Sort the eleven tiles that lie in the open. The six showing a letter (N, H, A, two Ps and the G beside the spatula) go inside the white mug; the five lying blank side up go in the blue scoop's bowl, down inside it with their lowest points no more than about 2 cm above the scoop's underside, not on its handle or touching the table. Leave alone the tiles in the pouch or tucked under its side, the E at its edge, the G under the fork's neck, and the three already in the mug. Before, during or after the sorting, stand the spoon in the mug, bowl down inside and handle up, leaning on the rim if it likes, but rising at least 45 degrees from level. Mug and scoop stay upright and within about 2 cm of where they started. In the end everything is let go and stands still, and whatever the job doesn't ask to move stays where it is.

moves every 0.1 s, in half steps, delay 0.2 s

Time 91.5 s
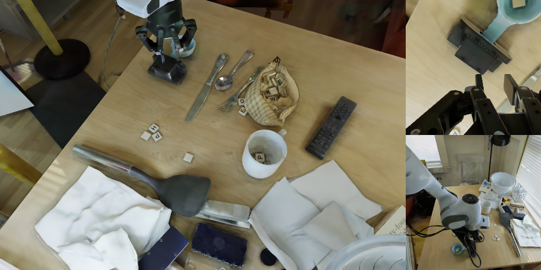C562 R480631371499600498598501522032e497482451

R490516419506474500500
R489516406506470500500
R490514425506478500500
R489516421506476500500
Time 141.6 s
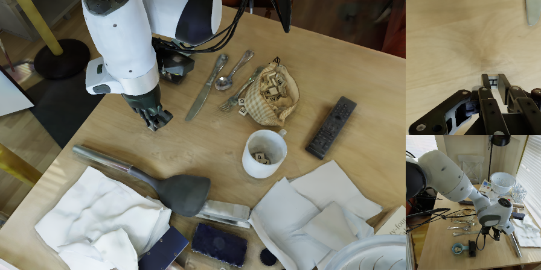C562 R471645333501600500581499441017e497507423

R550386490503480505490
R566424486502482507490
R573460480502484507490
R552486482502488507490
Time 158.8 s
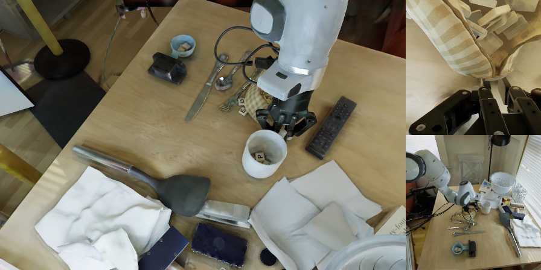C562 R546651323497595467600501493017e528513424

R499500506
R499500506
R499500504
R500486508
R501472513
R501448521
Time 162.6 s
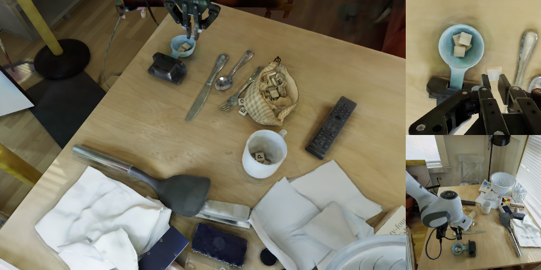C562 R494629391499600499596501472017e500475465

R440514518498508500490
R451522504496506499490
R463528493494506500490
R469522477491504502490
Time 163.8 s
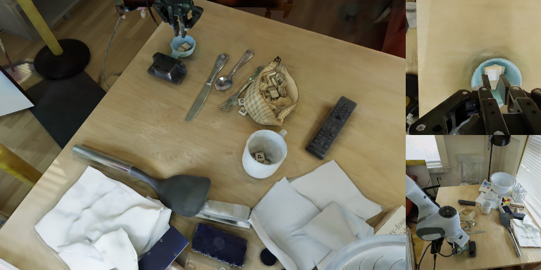C562 R485639403501600505595500468017e498478459

R477512459491502504490
R476508457490502506490
R477502455488502505490
R477498451488502505490
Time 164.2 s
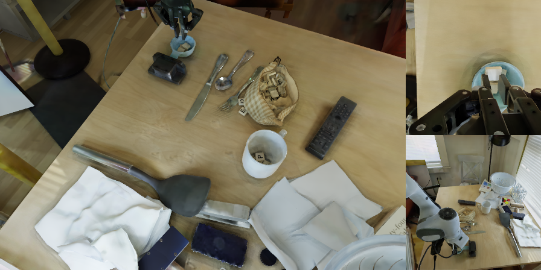C562 R485641404502600505595500468017e498478457

R479496451489502503490
R479496453489504503490
R481498460491504504490
R486500474495502503490
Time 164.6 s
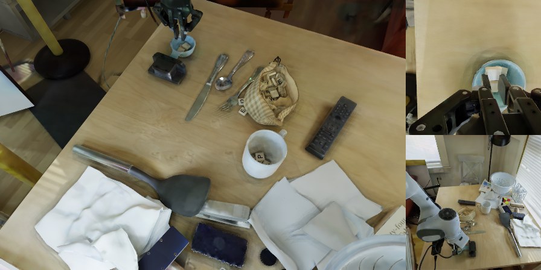C562 R485641402501600503595500468017e498479456

R493502486
R497502495
hold
hold
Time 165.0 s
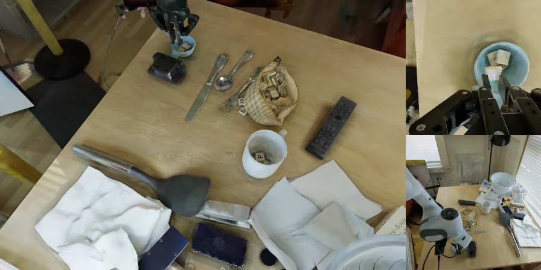C562 R482641398500600500594500467017e498480454

hold
hold
hold
hold
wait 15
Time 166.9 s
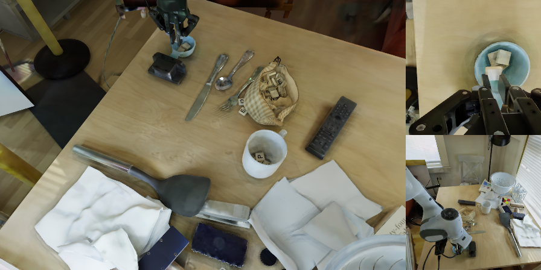C562 R482641398500600500594500467017e498480454

hold
hold
R500500500500500500514
R500500500500500500508
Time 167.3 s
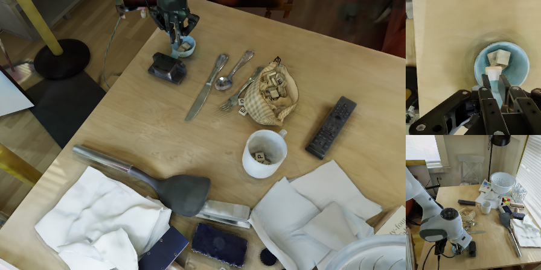C562 R482641398500600500594500467017e498480454

R500500500500500500508
hold
hold
hold
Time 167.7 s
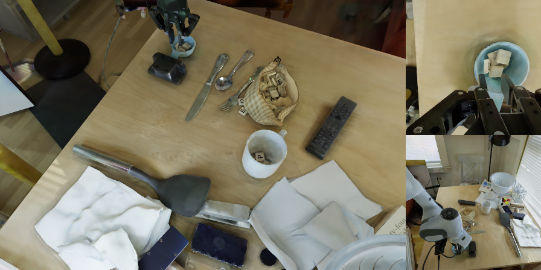C562 R482641398500600500594500467024e498480454

hold
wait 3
R504480499
R509458498
R534444494491504504500
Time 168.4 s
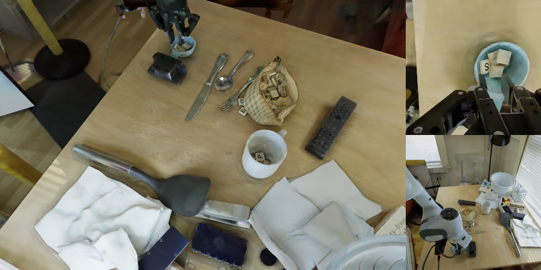C562 R482641398500600500594500467024e498479455

R562438491481508510500
R561454497482506506500
R578472495473510510500
R584488488466512512500
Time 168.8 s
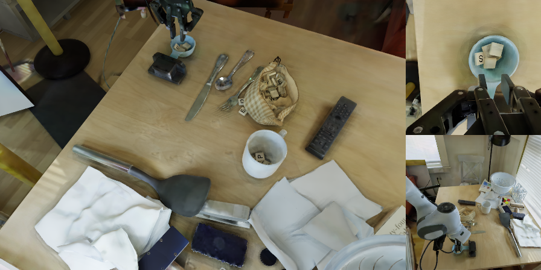C562 R485635396496600496594503466024e498477461

R567498488470512511500
R584504484464514513500e542512463
R600508480457516516500e567516457
R586510479461514515500e567516457
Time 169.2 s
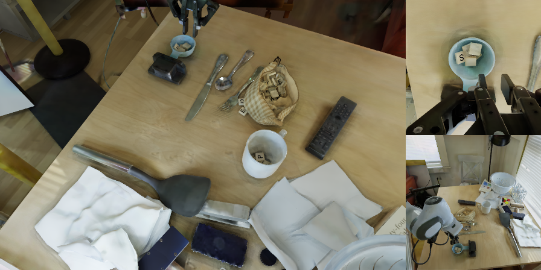C562 R493631396490599486593504463024e498475466

R593514468456516520500e581518459
R601516460448518526500e594518462
R583516459452516525500e589516467
R591516449445518529500e600518472
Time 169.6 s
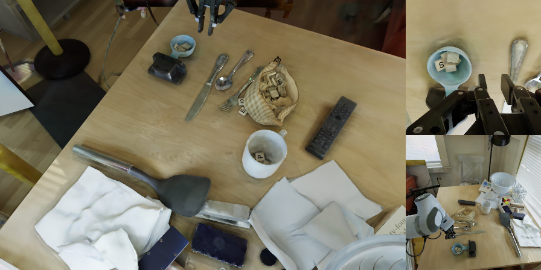C562 R504631397487596477591503458024e501475465

R606512440437518529500e613522477
R598510440445512523500e601520478
R603520446447510522500e615530472
R592530455456508518500
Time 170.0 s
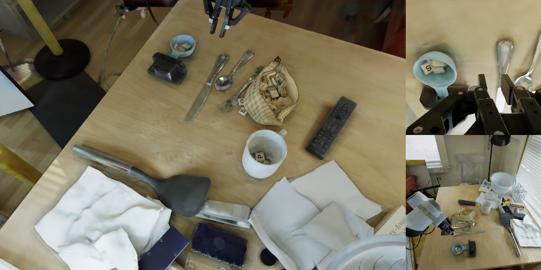C562 R512633396474589463587505451024e509476464

R566536467469508515500
R544546474478506513500
R528550478484506513500
R520550485489506510500
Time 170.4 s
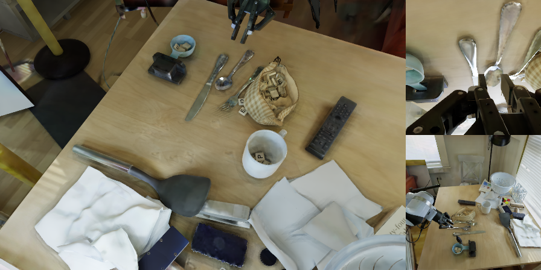C562 R525634391466576445584499446024e520479461

R513544491495508505500
R507544496500508500500
R506542500502508499500
R510544501505504497500
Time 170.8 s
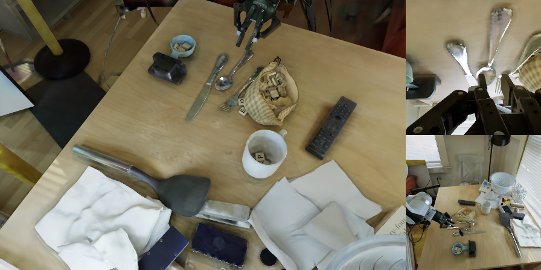C562 R527637388461569440584501446024e522483454

R517542504505502497500e444538428
R523544506505500495500e451540432
R525546506507500496500
R523544508507502496500
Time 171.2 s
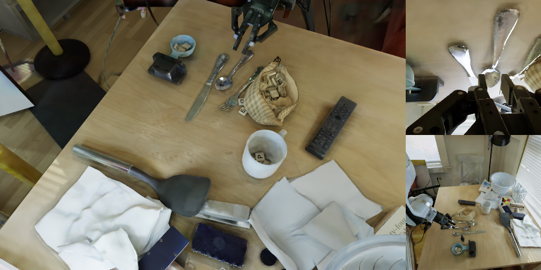C562 R525640388459568439583500444024e513485446

R523536506507502496500
R525530506507502496500
R525524506507500496500
R525520506505500495500
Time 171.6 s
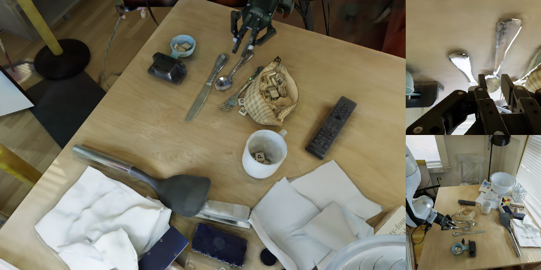C562 R525643388459568440583501444024e509488441

R523520508505500495500
R519518507505500497500
R511516505e499510487
R506510501
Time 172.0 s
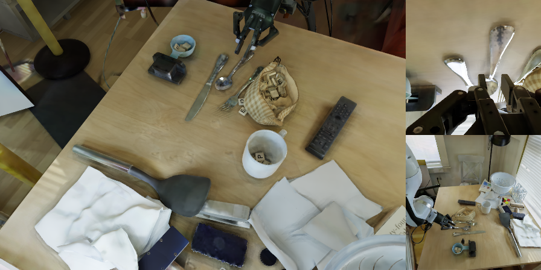C562 R527644388460569440583500444024e508489439

R502504500
hold
R498496500
R498494500
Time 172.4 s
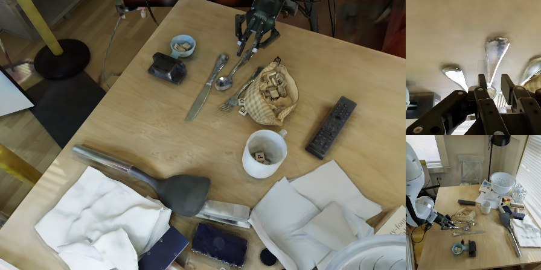C562 R529646389460571442582499443024e507491437

R498494500
R498494500
R498494500
R498494500
R498494500
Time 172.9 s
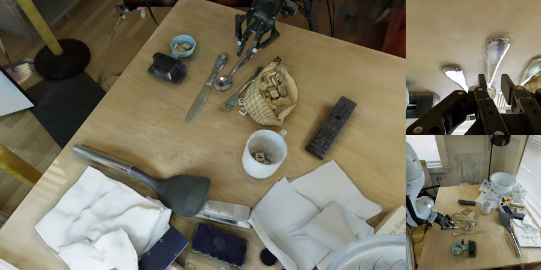C562 R529646388460571442583500444024e507491437

R498494500
R498496500
R498496501
R497498503
R497500503
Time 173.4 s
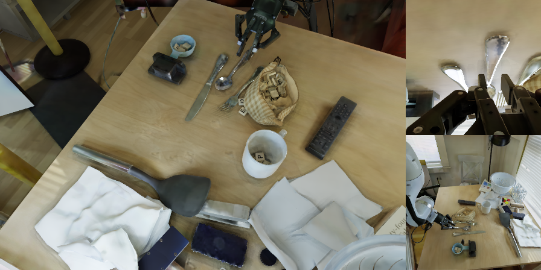C562 R529645388460570441583500444024e507491437

R497500505
R497500505
R497500503
hold
hold
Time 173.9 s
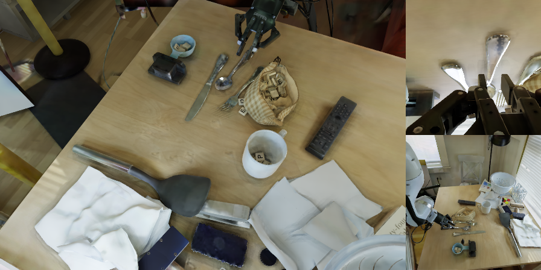C562 R529645388460570441583500444024e507491438

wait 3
R502508500
R504514501
R504518501
R504524501
R506528500
R506526500
R509528496
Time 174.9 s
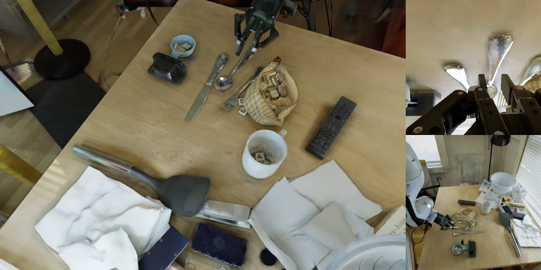C562 R528646389459570441583501444024e507491437

R512526493
R513522489
R513520489
R514516487
